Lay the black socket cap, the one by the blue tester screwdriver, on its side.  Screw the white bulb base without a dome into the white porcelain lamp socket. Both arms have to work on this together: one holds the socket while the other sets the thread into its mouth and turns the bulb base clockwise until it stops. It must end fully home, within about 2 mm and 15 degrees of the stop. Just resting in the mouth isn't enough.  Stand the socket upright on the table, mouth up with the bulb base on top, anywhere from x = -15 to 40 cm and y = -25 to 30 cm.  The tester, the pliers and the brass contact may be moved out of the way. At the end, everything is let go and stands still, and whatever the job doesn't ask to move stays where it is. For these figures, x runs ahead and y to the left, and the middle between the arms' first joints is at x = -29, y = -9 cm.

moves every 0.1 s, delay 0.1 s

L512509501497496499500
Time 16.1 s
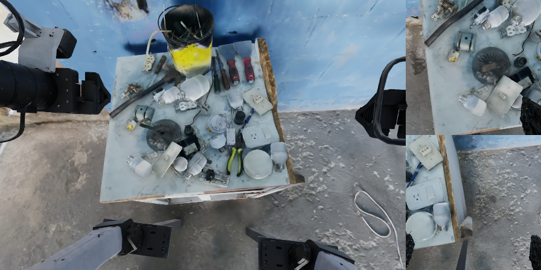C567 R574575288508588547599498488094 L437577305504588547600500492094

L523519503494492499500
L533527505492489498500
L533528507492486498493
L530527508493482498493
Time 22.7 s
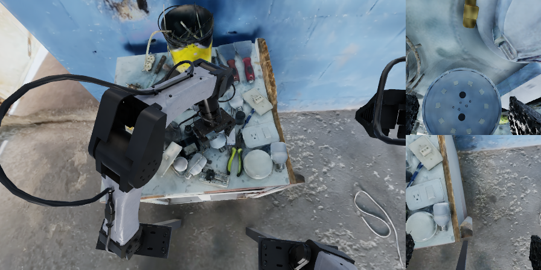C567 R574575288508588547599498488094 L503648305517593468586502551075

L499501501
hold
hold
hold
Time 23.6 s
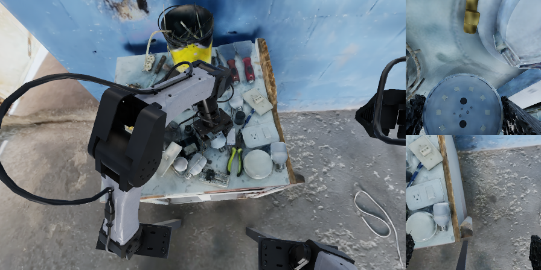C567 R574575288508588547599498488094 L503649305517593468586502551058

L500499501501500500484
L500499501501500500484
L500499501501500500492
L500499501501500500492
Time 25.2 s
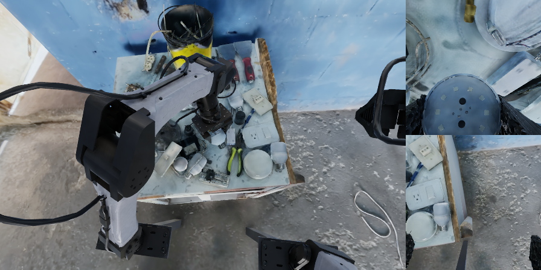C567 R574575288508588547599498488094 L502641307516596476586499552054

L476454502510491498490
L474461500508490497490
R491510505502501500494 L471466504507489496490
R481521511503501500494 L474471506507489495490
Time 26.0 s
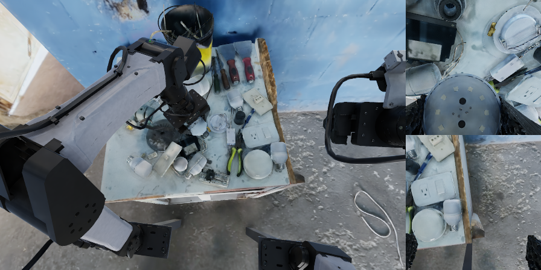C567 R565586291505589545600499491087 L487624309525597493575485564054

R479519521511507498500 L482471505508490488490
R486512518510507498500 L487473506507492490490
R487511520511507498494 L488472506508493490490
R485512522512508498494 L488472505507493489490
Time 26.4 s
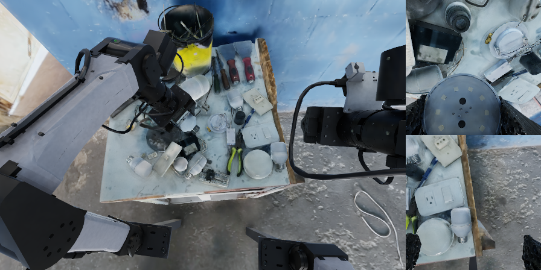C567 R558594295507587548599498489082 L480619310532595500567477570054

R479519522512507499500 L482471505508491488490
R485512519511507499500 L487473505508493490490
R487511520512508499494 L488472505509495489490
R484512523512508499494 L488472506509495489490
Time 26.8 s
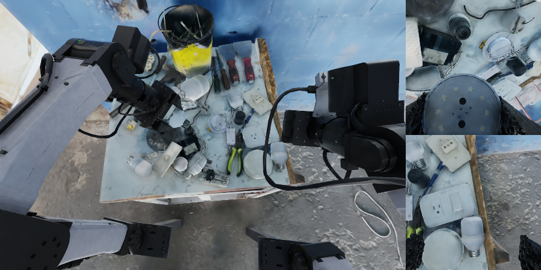C567 R551602298509585552599498487076 L473614311539592508558469576054

R478521524511507499500 L483470506509493488490
R484516521509506499500 L487473506509495490490
R485518522509507499493 L489472505510496490490
R483519523510507499493 L488471505510496489490
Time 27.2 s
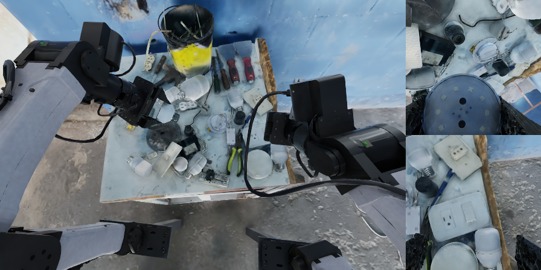C567 R544609302510582557599498485071 L467609312545588516548461579054

R477525524510507499500 L483469507510494488490
R483520520509506499500 L488472506510495490490
R484518521510507499494 L498478503508499493490
R482517523511507500494 L506482502507502495490
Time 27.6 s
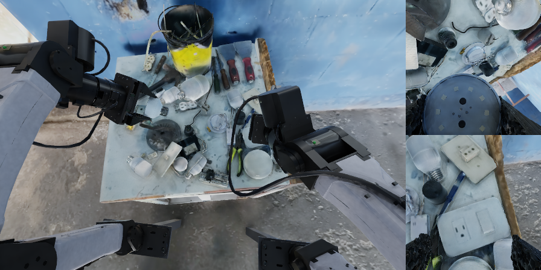C567 R537617307512579560599497483064 L460604313549584524537455581054

R478522523510507499500 L507485502506503496490
R483520518508506499500 L506486502506502497490
R486515517509506500494 L505487502506502497490
R489511516509506500494 L505487502506502498490
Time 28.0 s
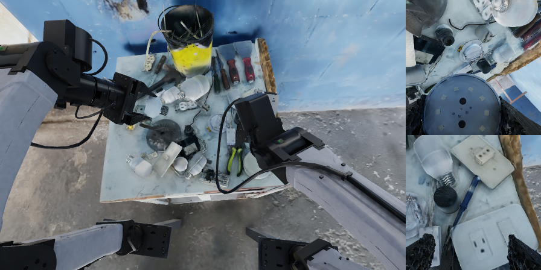C567 R530625311514577563598497481059 L461603313551582525537453580054

R489511515508506500500 L504488502505502498490
R491512511507505499500 L503491502504502499490
R493509509506505499500 L502494503
R495507508506504499500 L501495503
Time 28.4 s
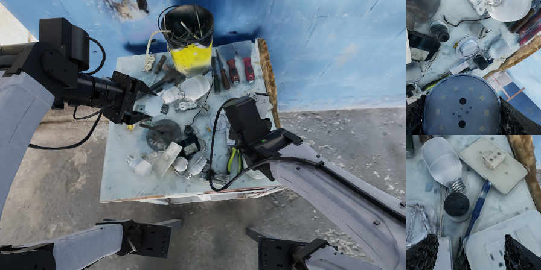C567 R526629314515574566598499479055 L461601313553581526537450578054

R496507507505504499500 L500496503
R497507507504504499500 L500496503
R497507505504504498500 L500496503
R496507505504504498500 L500497502
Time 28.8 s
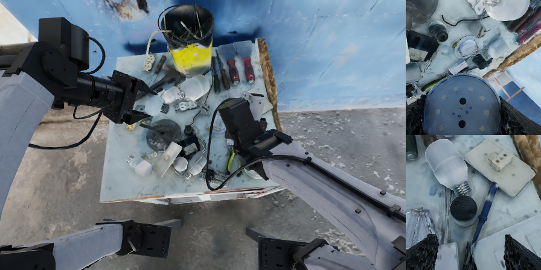C567 R524631316516572567598500478055 L462600314553580527537449578054

R497504505504503498500 L499499501
R499502504503503499500
R501500504503503499500
R502500503503503499500
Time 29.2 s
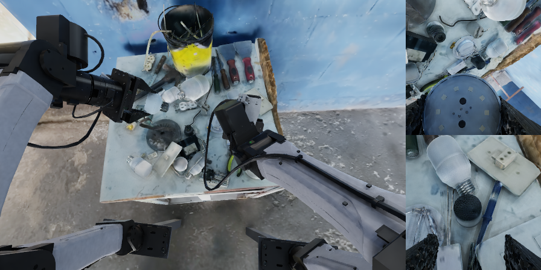C567 R523633316516572568597499478055 L462600314553580528537448577054

R502500503503503499500
R502500503503503498500
R502501502502502498500
hold
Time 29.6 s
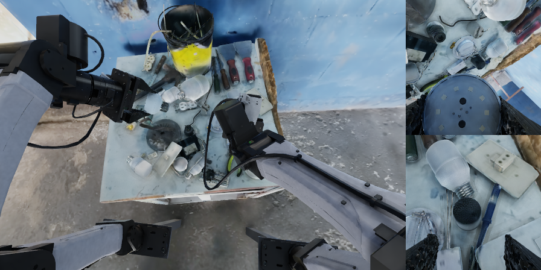C567 R523632317517570569597499476055 L462600314553580528537448577054

hold
hold
hold
R500502499
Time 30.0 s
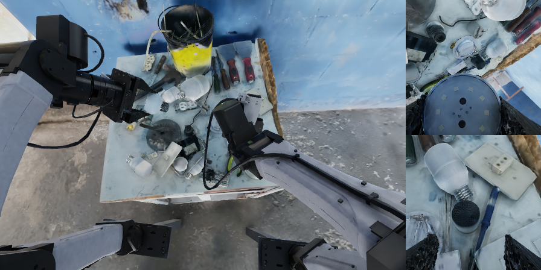C567 R523632318519569570597499475055 L462600314553580528537448577054

R500502498
R500512507
R501520514
R501520516
R501515517
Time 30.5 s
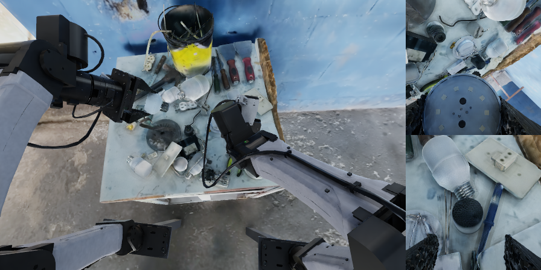C567 R522637319520570568597497475055 L462600314553580528537448577054

R502508519
R501506520502499502500
R500506518501498502500
R498500516502498502500
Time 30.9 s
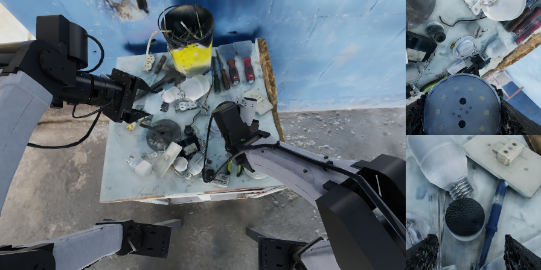C567 R524643321521570568596496473055 L462600314553580528537448577054

R497497516502497503500
R497496516502497503500
R498499516502498502500
R499500516501498502500
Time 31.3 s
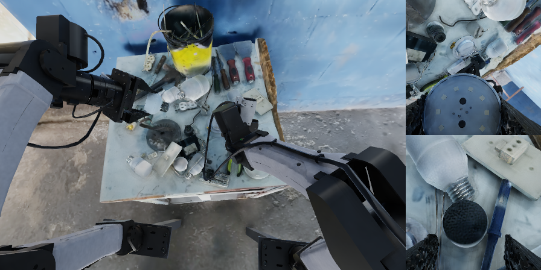C567 R524645323521570568596497474055 L462600314553580528537448577054

R498500516501497502500
R499499514501498502500
R499498511500497501500
R498498509
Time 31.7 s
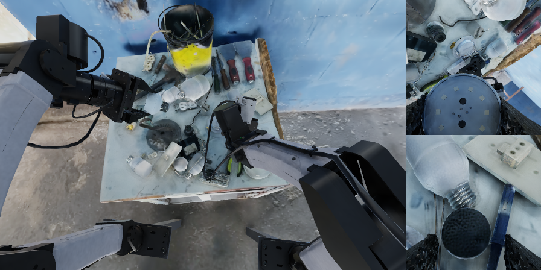C567 R524646325521569569596498473055 L462600314553580528537448577054

R499497509
R499497508
R499497508
R499497507
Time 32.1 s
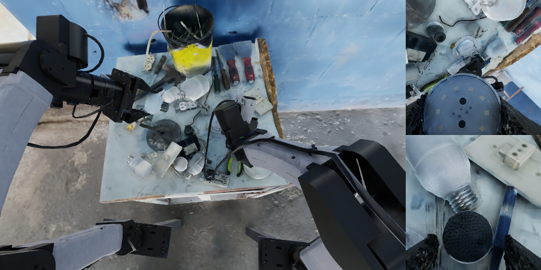C567 R524646326520569569597498474055 L462600314553580528537448577054

R498497504
R498499501
hold
hold
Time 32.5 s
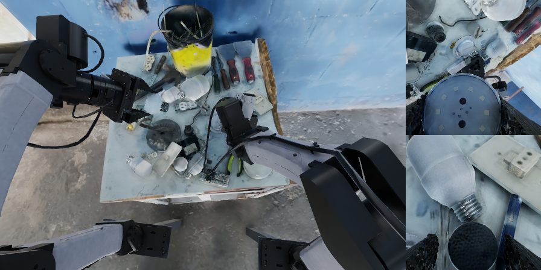C567 R523645327518569570597499476055 L462600314553580528537448577054

hold
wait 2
R501500499500501500495
R501500500500501500495
R501500500500501500495
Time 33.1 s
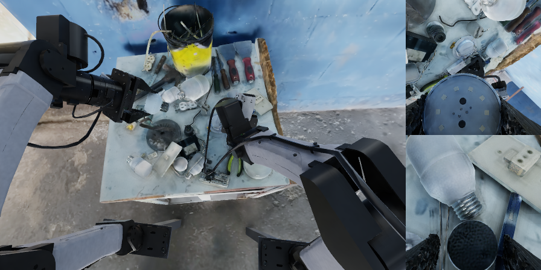C567 R523646327518570569597499476051 L462600314553580528537448577054

R501500500500501500495
R500500500500501500495
R500499500501501500495
R500499501501501500495
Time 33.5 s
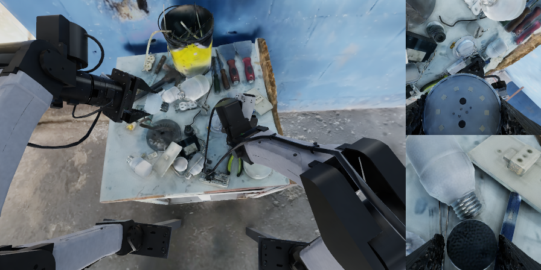C567 R523646327518570569597498476044 L462600314553580528537448577054

R501500500501500500495
R500500500501500500495
R500500500501500500495
R501500500501501500495
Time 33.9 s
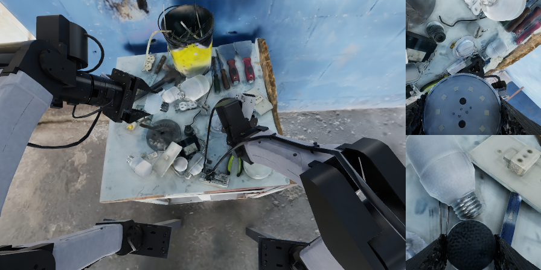C567 R523646327518570569597498476038 L462600314553580528537448577054

R501500500501500500495
R501500500500500500495
R500500500500500500509
hold
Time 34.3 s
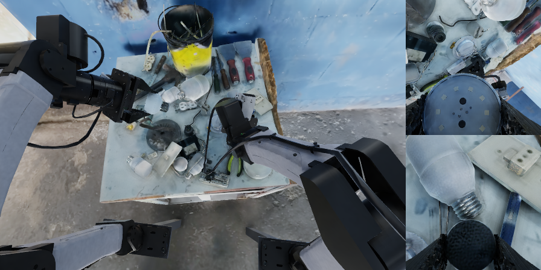C567 R523646327518570569597498476037 L462600314553580528537448577054

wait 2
R500497497
R499495494
R499487490497501502500
R501479486494502503500
R502471483487503505500
